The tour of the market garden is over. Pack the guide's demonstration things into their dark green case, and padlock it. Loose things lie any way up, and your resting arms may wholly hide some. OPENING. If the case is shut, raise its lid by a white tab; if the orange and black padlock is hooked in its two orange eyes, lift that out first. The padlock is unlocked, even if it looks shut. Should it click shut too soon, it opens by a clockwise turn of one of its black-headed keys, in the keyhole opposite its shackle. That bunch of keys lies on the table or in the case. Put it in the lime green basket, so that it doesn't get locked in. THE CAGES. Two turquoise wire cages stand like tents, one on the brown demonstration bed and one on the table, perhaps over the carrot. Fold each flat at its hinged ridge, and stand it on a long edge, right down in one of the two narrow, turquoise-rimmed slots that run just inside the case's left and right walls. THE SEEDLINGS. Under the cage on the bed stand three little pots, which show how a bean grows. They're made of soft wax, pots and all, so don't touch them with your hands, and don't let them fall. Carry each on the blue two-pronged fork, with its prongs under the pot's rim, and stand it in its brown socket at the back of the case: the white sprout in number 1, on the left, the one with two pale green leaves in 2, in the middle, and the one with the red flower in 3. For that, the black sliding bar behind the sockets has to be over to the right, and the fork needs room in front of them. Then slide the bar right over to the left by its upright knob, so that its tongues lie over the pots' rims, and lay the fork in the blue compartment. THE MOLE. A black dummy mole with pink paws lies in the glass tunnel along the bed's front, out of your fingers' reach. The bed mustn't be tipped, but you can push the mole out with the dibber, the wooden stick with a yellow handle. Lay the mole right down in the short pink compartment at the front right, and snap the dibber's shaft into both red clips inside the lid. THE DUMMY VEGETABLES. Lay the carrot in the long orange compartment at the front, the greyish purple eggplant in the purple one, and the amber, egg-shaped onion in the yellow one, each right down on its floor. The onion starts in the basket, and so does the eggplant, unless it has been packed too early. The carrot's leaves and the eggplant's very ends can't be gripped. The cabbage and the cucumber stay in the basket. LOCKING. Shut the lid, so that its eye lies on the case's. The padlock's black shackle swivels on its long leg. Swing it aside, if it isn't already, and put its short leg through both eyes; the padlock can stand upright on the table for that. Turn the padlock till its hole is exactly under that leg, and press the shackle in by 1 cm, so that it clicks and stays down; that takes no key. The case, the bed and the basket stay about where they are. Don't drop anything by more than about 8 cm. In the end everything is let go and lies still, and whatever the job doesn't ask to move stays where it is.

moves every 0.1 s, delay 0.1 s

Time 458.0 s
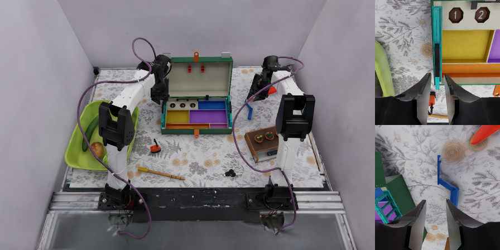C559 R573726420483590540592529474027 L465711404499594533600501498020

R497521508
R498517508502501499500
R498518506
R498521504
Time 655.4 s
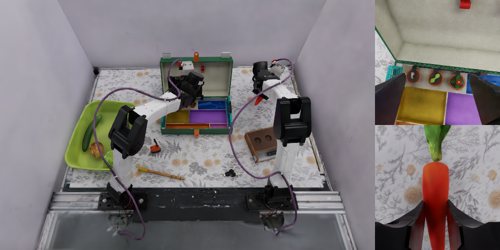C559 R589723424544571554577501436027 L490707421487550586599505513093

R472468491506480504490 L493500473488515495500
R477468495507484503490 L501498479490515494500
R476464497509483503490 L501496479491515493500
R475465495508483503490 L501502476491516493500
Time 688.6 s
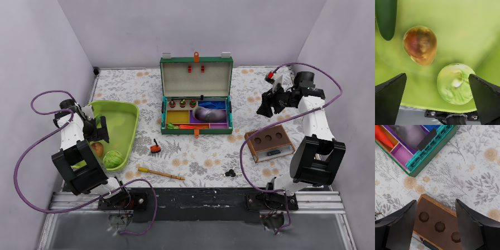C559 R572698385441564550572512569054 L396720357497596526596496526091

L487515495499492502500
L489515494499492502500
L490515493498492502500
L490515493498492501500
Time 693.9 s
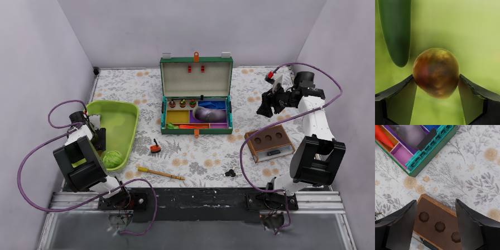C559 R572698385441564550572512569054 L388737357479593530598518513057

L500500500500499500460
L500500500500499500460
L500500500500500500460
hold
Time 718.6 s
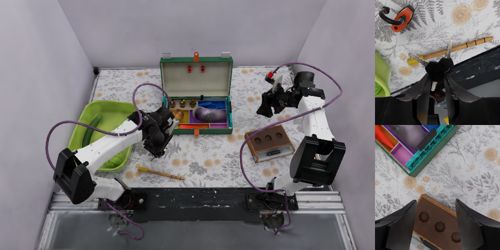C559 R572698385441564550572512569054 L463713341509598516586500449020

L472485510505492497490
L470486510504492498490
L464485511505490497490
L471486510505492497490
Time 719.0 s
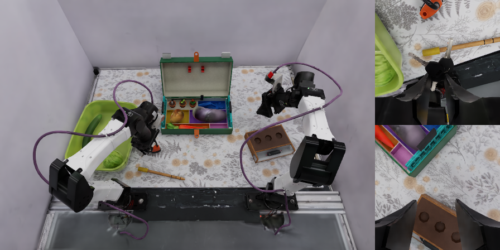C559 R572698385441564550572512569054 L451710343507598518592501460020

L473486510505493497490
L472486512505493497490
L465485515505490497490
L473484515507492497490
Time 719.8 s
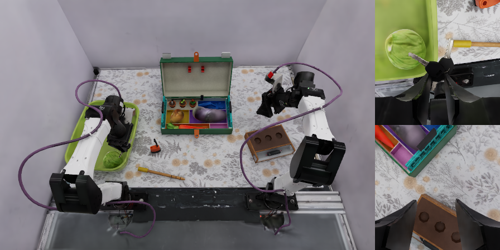C559 R572698385441564550572512569054 L429709345502599516599500484020

L479501539511493498490
L481506544512493499490
L477513549512490499490
L480510544511491499490
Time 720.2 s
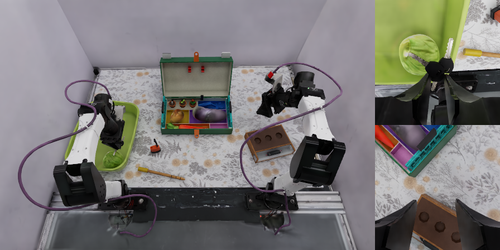C559 R572698385441564550572512569054 L421712350501599515600500494020

L480512544512491500490
L479514544512490500490
L475519547511488500490
L480516541510489500490
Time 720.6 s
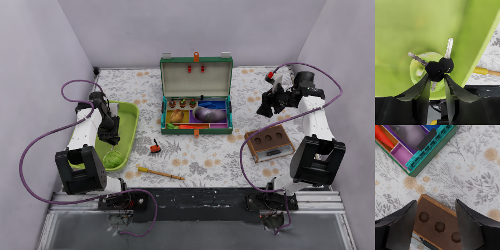C559 R572698385441564550572512569054 L415718358500599517600500503020

L482513538510490500490
L484508537511490501490
L484508534510490501490
L485508533509490501490
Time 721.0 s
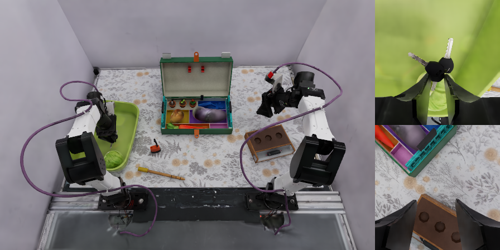C559 R572698385441564550572512569054 L410725364499599517599499511020

L487512531510492501490
L488515529510493502490
L489517527510494502490
L492512522509494501490
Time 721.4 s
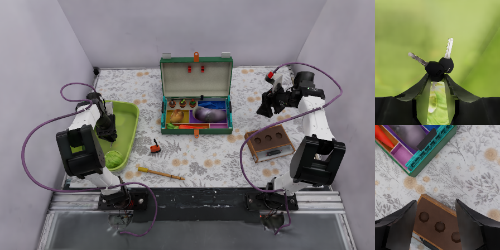C559 R572698385441564550572512569054 L408729367498598518599499515020

L493510521509495502490
L493507520509495502490
L494508519509496502490
L494508518508496501490
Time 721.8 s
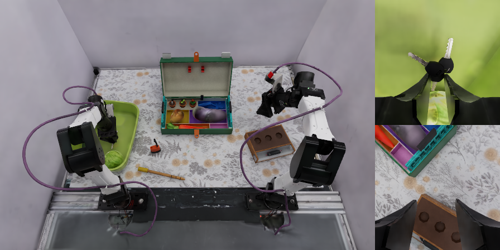C559 R572698385441564550572512569054 L408735368498598519599499516020

L494507518508496501490
L494506519508496501490
L495506518508496501490
L495504518507497501490
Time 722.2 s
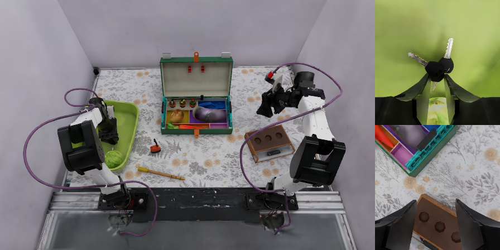C559 R572698385441564550572512569054 L407738368498598519599499517020

L495501517507497501490
L495499518507497501490
L495497517508497502490
L495496517508497502490
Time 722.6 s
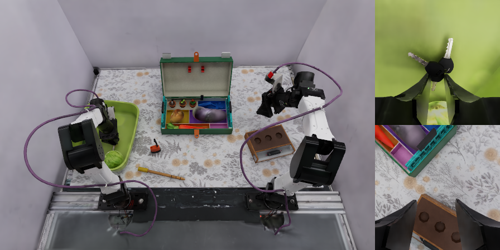C559 R572698385441564550572512569054 L407740368498598519599499517020

L496496516507497501490
L496496516507497501490
L496496515507497501490
L497496512506497501490
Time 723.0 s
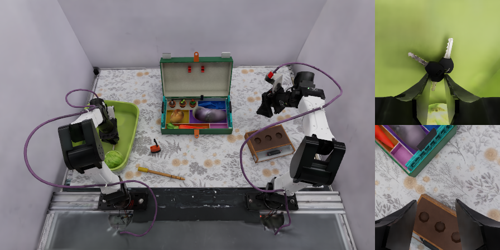C559 R572698385441564550572512569054 L407740370497598521598499518020

L498496509504498501490
L499497505
L499497502
L499498501
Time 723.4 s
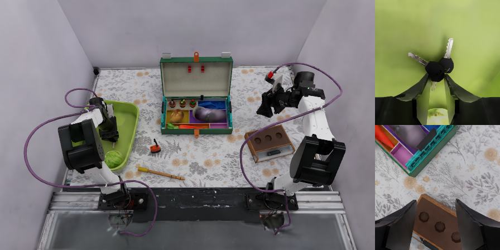C559 R572698385441564550572512569054 L406740372496597525598499520020

L499498500
L499498500
L499498500
L499498500
L500498500
L499498500
L500498500
L500498500
L500498501
R487505493500498500500 L500498500500500500526
R475509486500496500500 L500498500500500500526
R472510483500495500500 L500498501500500500524
R466508480502495499500
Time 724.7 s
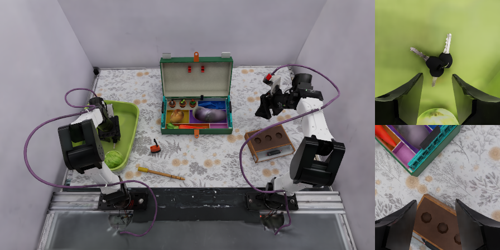C559 R569700383440564547570514570054 L406739372496597525598499520044

R466505482504496498500
R464509480503496497500
R474506487503497498500 L501501498
R475507489503498498493
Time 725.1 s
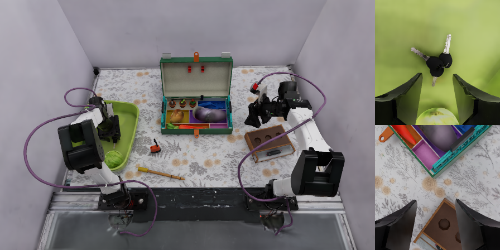C559 R557703375436564543564513576054 L406739373496597525598499520045

R474509488503499498493
R467512483503497498495
R473507487503498498500
R475505490504499498500
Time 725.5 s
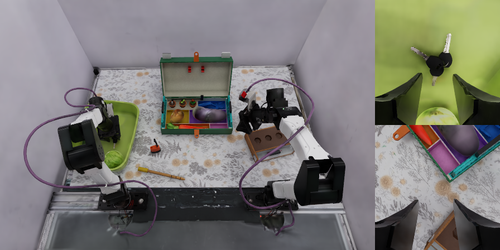C559 R548707370434565538559512580048 L406739372496597525598499520045

R474507490504500498500
R466511484503498498500
R474508488503499499500
R475506491503500499495 L500490499
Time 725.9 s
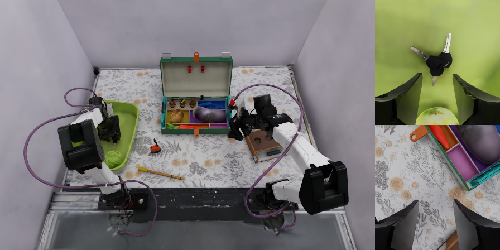C559 R538710364433566535554511583048 L406739372496597525598499520045

R474506491504500499495 L501478498
R467509486504499499500 L501467498
R473506489504499500500 L500471499
R474505492504501500500 L501471496
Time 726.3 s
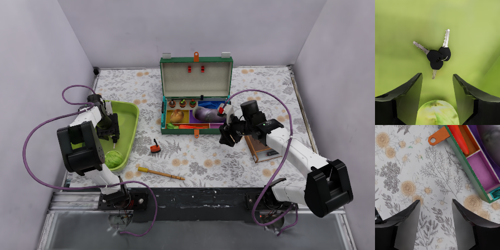C559 R529713358432567530549510587044 L406733373496597526598499520045

R473505493505501500500 L502474492
R466508488505499500500 L502470492497500499500
R472508490504499500500 L502475494
R473509492503501500495 L501484495
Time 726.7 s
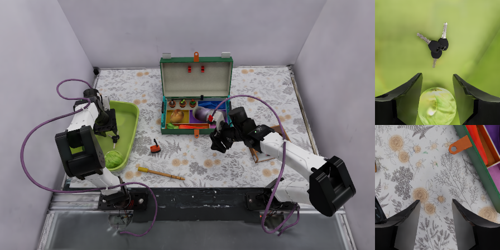C559 R520715352431567528544508589044 L406724373496596526598499520045

R471511493503501500495 L502495494
R465513488503500499500 L501500495
R471511490 L500500498
R472510492503501500500 L500500499
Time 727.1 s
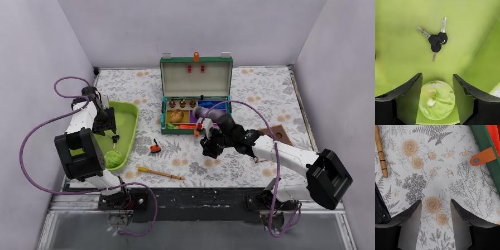C559 R511719347431568524539507592040 L407722371496597525598499520045

R470509493504501501500
R462510488504499501500
R469507490504499501500
R467504493504500502500
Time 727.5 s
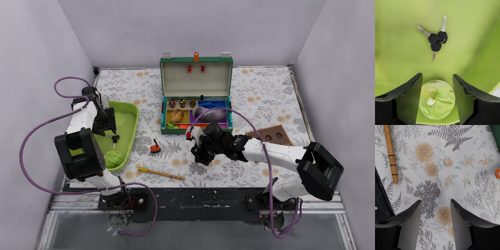C559 R502724340431570521535506594040 L407722371496597525598499520045

R464499495505501504500
R455500491505499504500
R461496493505499504500
R460495494505500505500
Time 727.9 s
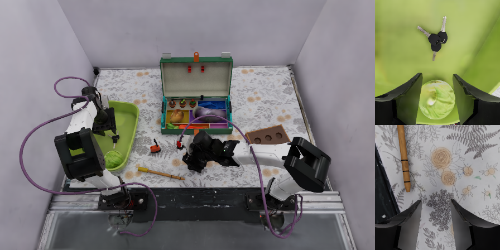C559 R494729335432572517530506595040 L407722371496597525598499520045

R460494495506500505500
R457496492505499505500
R460497491505499505500
R466496495504500505500
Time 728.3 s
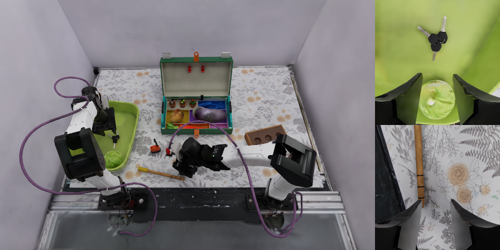C559 R486730331432572515526504596040 L407722371496597525598499520045

R470494498504501505500
R472493499504501505500
R475492499504502505500
R478492499504502505500
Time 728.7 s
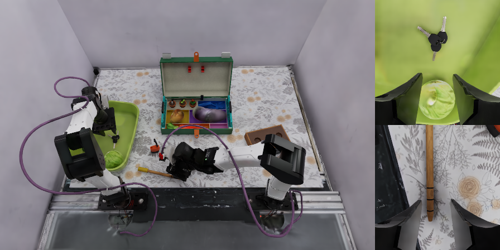C559 R479733327431572513523504597040 L407722371496597525598499520045

R479492500504502504500
R479492501503502504500
R479493501503502504500
R481494501503501504500
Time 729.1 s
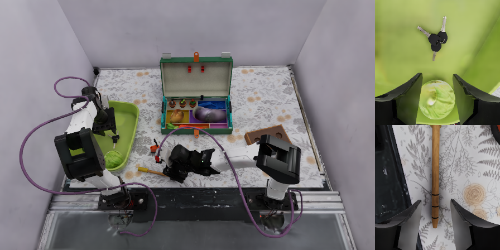C559 R476733326431571513522503598040 L407722371496597525598499520045

R484494501503502504500
R486492502503502504500
R487491503503502505500
R487490504503502505500
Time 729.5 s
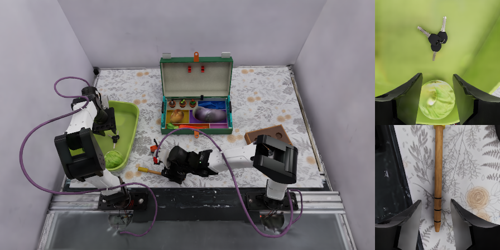C559 R475734325432572513521503598040 L407722371496597525598499520045

R487490504503502505500
R488491504503502505500
R489491504503502504500
R492494503502502503500
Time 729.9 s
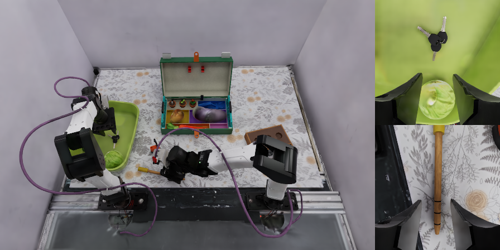C559 R473733326430570514521502598040 L407722371496597525598499520045

R496497502
hold
hold
R502502499
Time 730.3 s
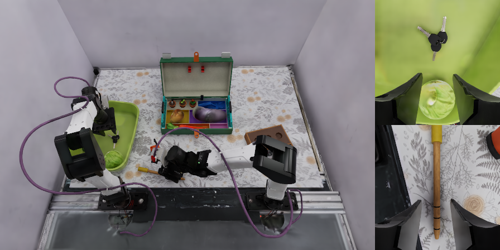C559 R471731327429568516523501597040 L407722371496597525598499520045

R502502499
R502501499
R502502499
R502501499
R501501499
R501501499
R501501499
R495507501
R490512502
R485515503
R484510504
R485501504
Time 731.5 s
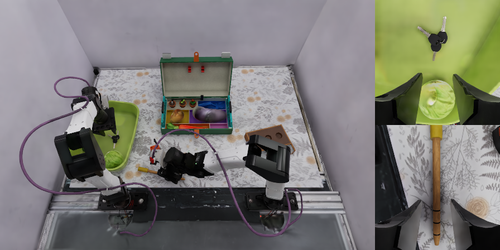C559 R470737327431571516523501597040 L407722371496597525598499520045

R487495503501500504500
R489493503501500503500
R491495502
R492498502
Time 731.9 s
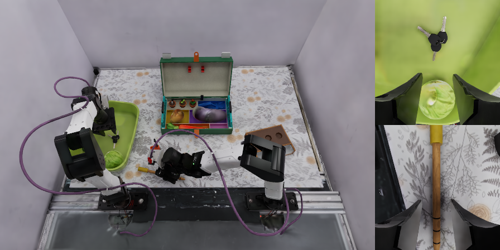C559 R468737327430570516523501597040 L407722371496597525598499520045

R492500502
R491503502
R490503503
R489502503
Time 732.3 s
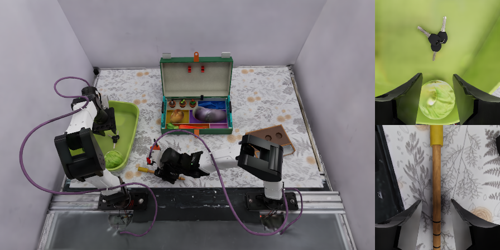C559 R467739327431570516523501597040 L407722371496597525598499520045

R488502504
R489499503501500503500
R491497503501501503500
R494496502
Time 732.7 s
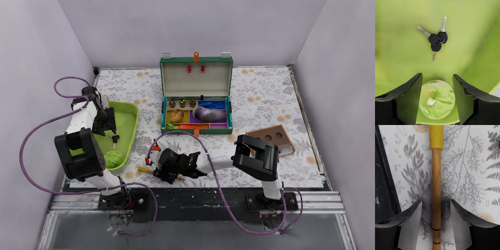C559 R466741328431570516523501597040 L407722371496597525598499520045

R495496502
R496496502
R496497502
R496497502
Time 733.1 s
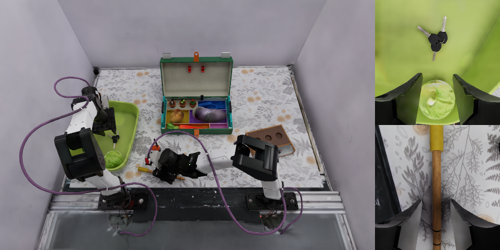C559 R465740328430570516523501597040 L407722371496597525598499520045

R497497501
R498498501
hold
hold
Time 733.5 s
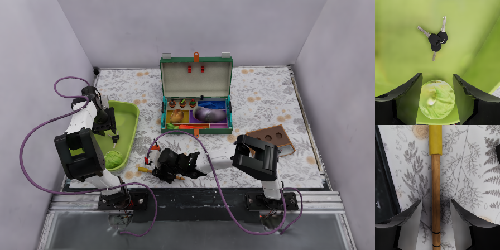C559 R464740328429569517524501597040 L407722371496597525598499520045

R500500500500499500461
R500500500500499500461
R500500500500500500474
R500500500500500500490
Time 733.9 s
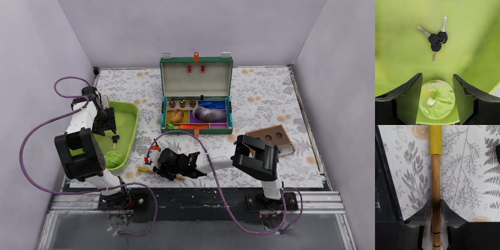C559 R464740328429569517524501597011 L407722371496597525598499520045

R500500500500500500490
R500500500500500500490
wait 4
R500486500 L507494496504505502500
R501471500 L513488492507510504500
R507460504501498499490 L522482486512515507500
R514450507503496499490 L528478482515520509500
R525449514505494499490 L528480483514520509500
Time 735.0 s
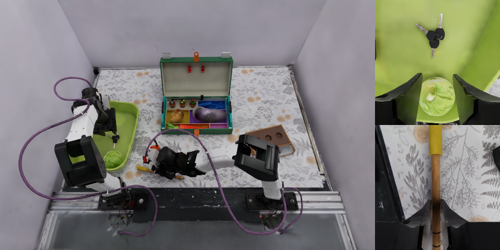C559 R464736329430570517523500597011 L409718369495595532599501514045

R533454519508491498490 L523484487512518508500
R539463526509490497490 L519490489509515507500
R534477520507492496490 L513498491505511506500
R536482516507490494490 L514498491506511506500
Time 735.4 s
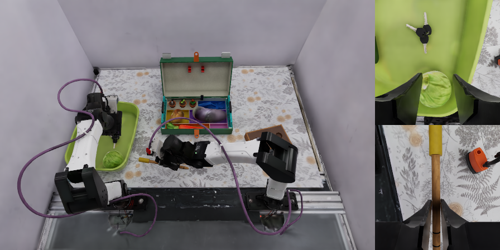C559 R469721335428567518519493598011 L417711365495589546600507498045

R539484513507489493490 L514495490507512506500
R544481517508488493490 L517493488508514507500
R538482514506490495490 L514494491507511506500
R538481513506489495490 L514495491507511506500
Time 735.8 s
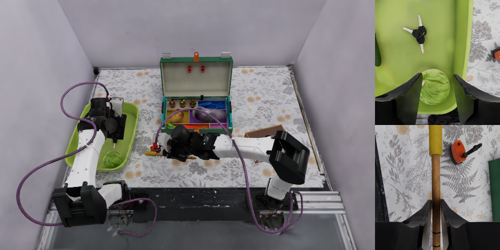C559 R477715341429568518511485598011 L421707362496584554599512488045

R538483511506488494490 L514498489506511506500
R542481515507487494490 L517497487506513507500
R535482512506489496490 L513497490505511506500
R533476512507489497490 L513496490505510506500
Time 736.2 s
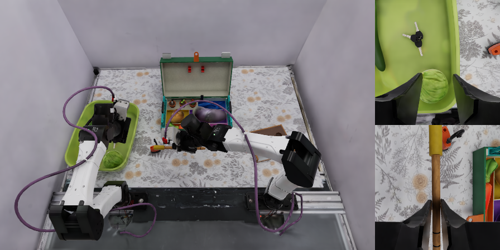C559 R487711347431570518504479598011 L426703359499579562596518479045

R532473511507487497490 L513499489504510507500
R536470515508487497490 L516499486505512508500
R531474511507489498490 L512500488504510506500
R532475509507488497490 L511498487505510507500
